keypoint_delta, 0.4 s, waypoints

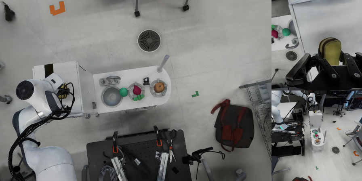R -396 1009 96, 0 100 7, -100 0 -2, 43. Camera 1439, -1 99 10, 100 1 0

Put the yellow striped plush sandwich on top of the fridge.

R495512504459499494540499497
